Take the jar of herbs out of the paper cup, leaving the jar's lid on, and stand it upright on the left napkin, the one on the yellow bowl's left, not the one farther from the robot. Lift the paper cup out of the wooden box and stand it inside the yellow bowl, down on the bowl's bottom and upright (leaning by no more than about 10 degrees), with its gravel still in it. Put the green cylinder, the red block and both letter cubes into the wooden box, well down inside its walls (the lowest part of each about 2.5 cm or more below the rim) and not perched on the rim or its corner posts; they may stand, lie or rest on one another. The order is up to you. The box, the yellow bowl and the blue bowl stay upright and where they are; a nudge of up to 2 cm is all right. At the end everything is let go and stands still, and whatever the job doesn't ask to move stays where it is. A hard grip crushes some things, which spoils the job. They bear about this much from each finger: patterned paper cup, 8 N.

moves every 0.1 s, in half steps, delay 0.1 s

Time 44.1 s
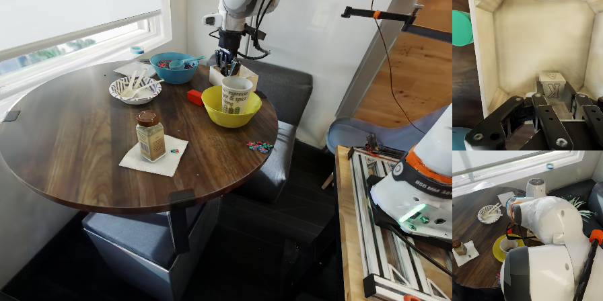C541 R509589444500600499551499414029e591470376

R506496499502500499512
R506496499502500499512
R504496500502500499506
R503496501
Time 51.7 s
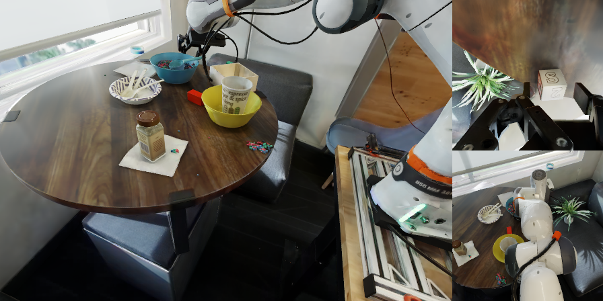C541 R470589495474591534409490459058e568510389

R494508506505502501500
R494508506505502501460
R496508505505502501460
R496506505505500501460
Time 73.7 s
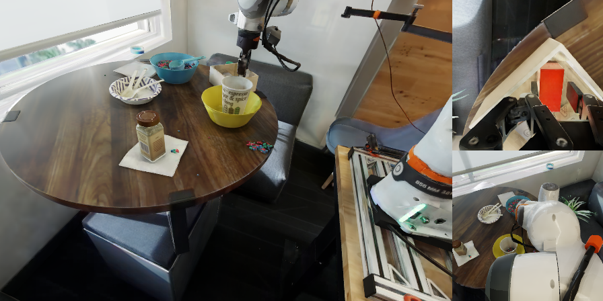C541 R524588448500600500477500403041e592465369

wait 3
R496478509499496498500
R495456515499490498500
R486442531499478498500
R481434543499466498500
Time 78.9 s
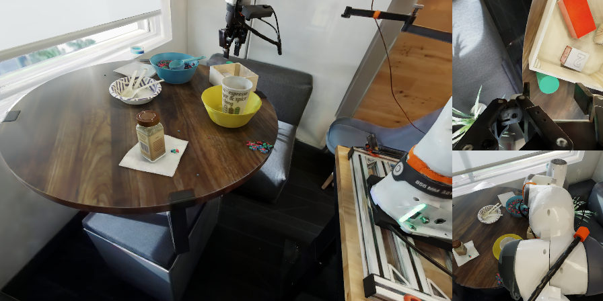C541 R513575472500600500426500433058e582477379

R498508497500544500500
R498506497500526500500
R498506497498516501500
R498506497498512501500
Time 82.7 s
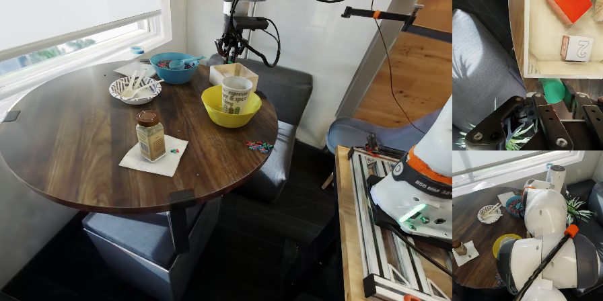C541 R512583473500600500414500449028e579482380

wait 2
R499476503
R498450504
R498424504499496498490
R503406501499492498490
R510402494498478497490
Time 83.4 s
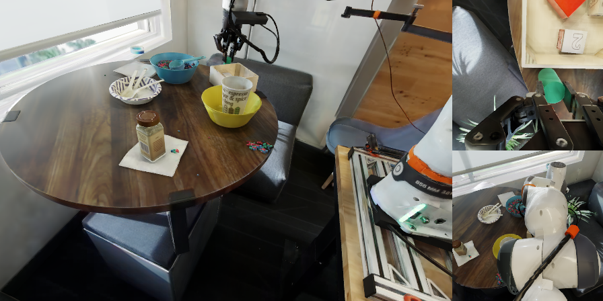C541 R510578475499600501415499448028e579481380

R518404487500466496490
R526426480500458496490
R529448471500452496490
R531472466499448494490
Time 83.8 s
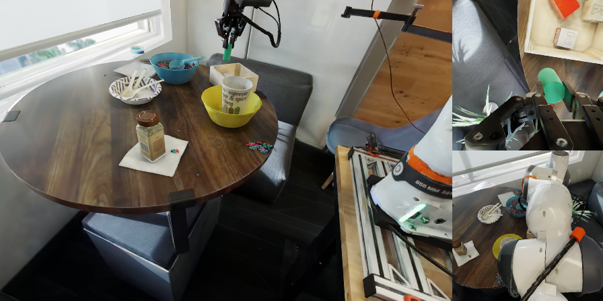C541 R510565475498600501426499433028e581478379

R534488459499448494490
R538496454497448495490
R537498453497446495490
R538496454498446497490
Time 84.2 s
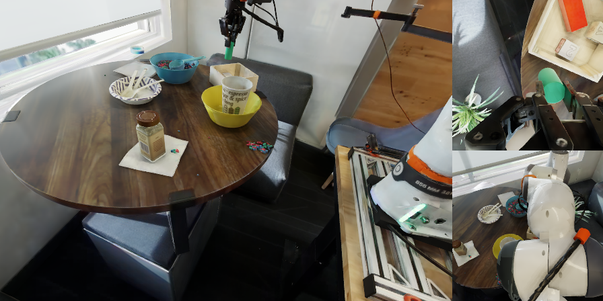C541 R511565472499600500446499416028e583476378

R536496455501446497490
R538496457502446499490
R535496456502446499490
R536498455502446499490
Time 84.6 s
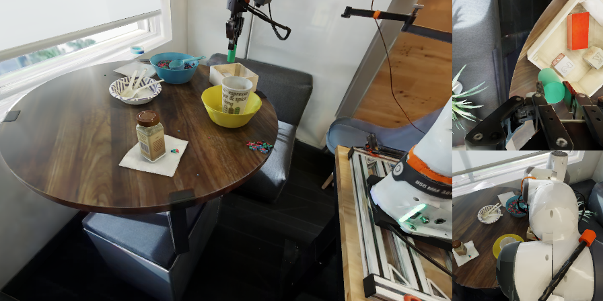C541 R514566468500600499471499404028e586473376

R535498456502446499490
R533496465503462501490
R532496467503466501490
R530496468503466501490
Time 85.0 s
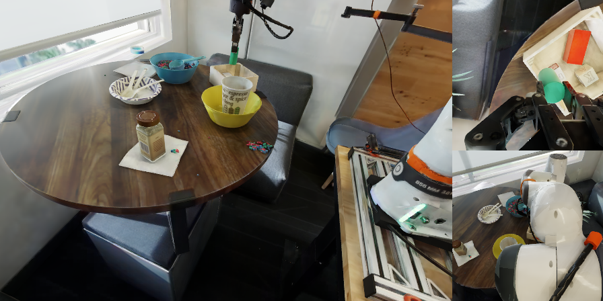C541 R516567464500600499492499400028e588470374

R530496468502466499490
R530496468503466498490
R528496469503464498490
R528496469504464500490
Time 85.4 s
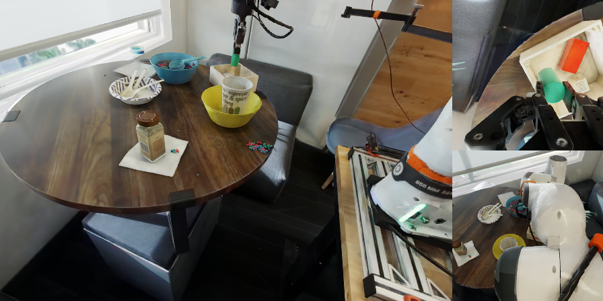C541 R517567462500600499509499400028e590468373

R526494473503474501490
R525494479503486501490
R523494484502492499490
R521494485
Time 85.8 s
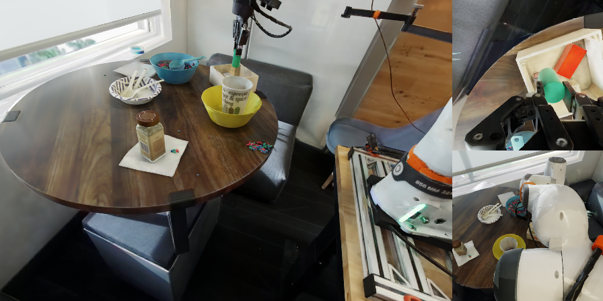C541 R518567460500600499519499402028e591467372

R520494486
R520494486
R516494488
R513496490
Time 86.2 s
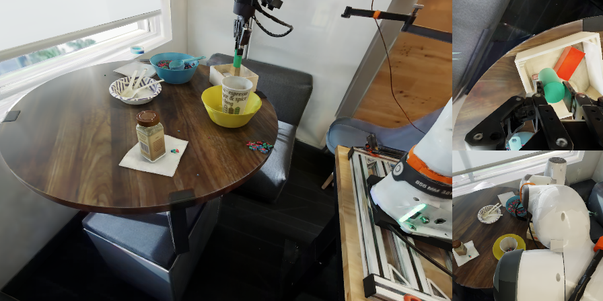C541 R519567459500600499520499402028e593466371

R508498493
R503502498
hold
R498504504
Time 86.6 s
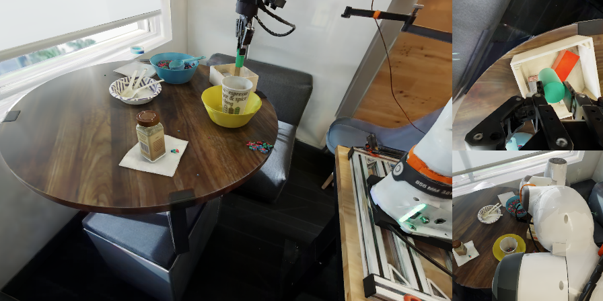C541 R521566458500600499521499402028e594465370

R498502504
R498502504
R498502504
R498502504
R498502504
R498502504
R498502504
R502504503
R508508502
R508532502
R507556500
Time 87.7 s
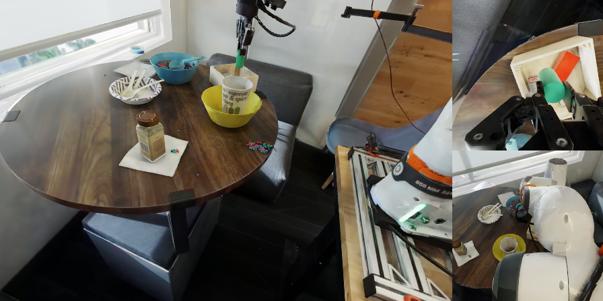C541 R521567459500600500520500402028e594465371

R504576500
R502586496
R500572496
R498554497
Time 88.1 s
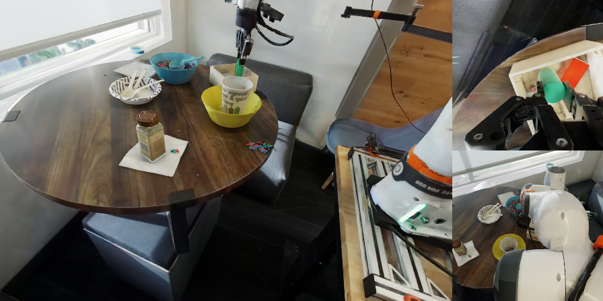C541 R522578459501600500520500402028e592467372

R498530497
R498514497
R497506495
R497502495
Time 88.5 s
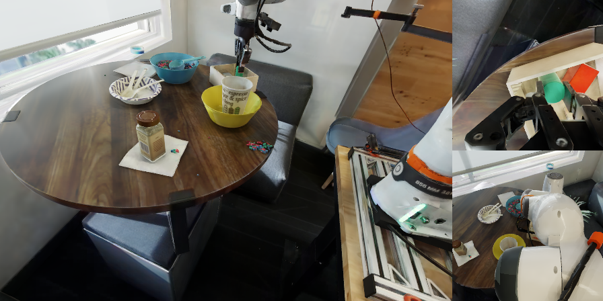C541 R522582459502600501520500402028e590469374

R498502492
R498502492
R498502492
R499502494
R499502494498502504514
R500500496499502503513
R500500496501500502513
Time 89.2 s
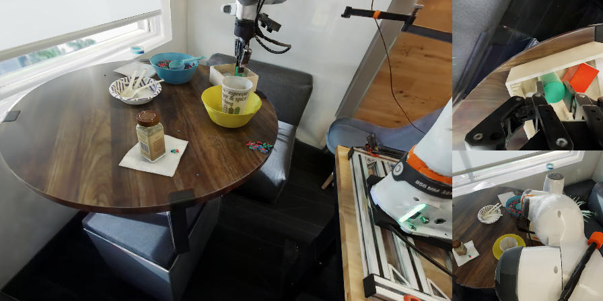C541 R522583459500600500520500402034e590469374

R500500496500500500506
R500498496
R501496497
R501496497
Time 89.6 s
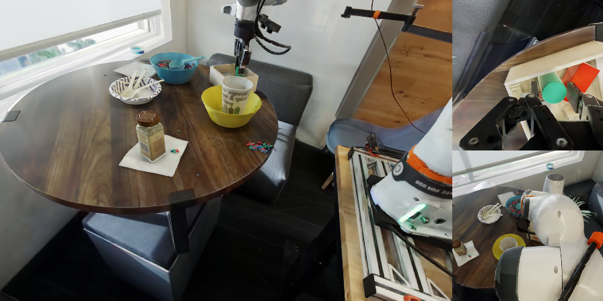C541 R522583459500600500520500402041e590469374

R501496497
R501496497
R501496497
hold
R502472496
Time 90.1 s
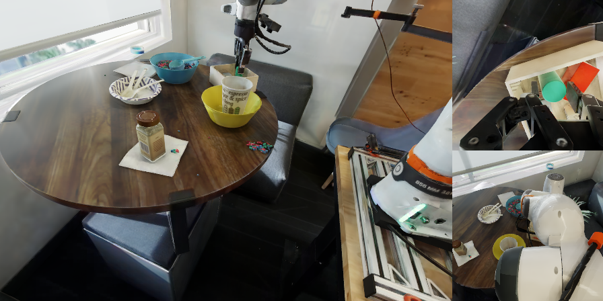C541 R521582459500600500520500402040e591468373

R502446496
R503420498
R504404500
R504398502
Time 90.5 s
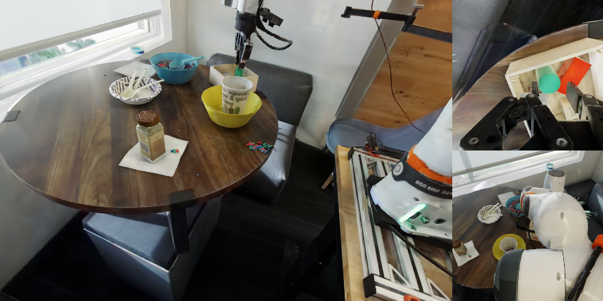C541 R521574458498600500520500402040e593466371

R504398507
R506402510
R507406512503502494500
R506434515503502494540
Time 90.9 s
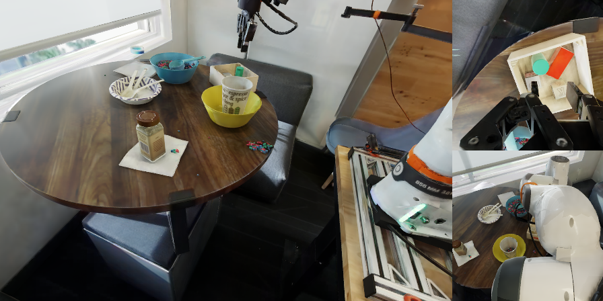C541 R521559457497600499522500402040e597462368

R506462515502504492540
R506488515502504492540
R506500515502504492536
R505502516502504492527
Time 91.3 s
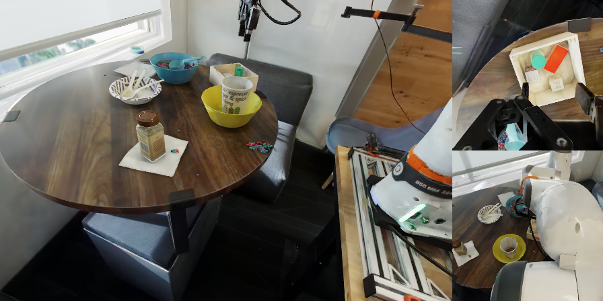C541 R521554456497600499522500402070e598461367

R505502516502504492518
R502502515501504495509
R496502514
R496502509
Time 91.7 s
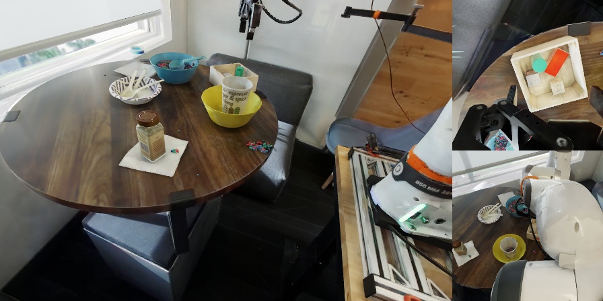C541 R522554458499600500521500402088e598462368

R497502506
hold
hold
hold
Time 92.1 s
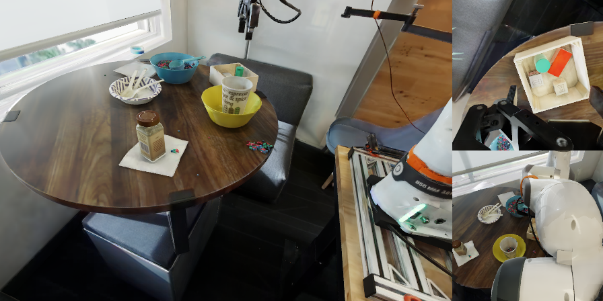C541 R521555459500600500520500402088e597463369

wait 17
R502502496
hold
hold
hold
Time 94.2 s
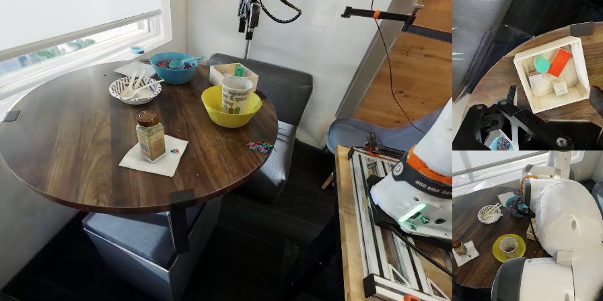C541 R522554459500600500520500402088e597462368

hold
hold
hold
hold
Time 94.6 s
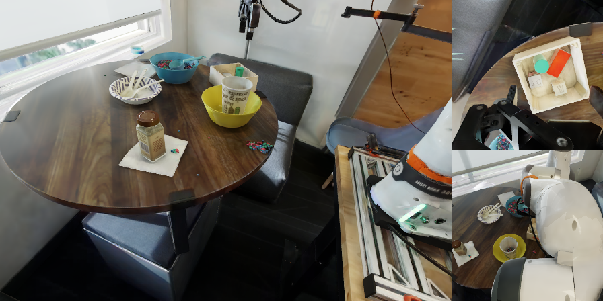C541 R522554458500600500520500402088e597462368

done
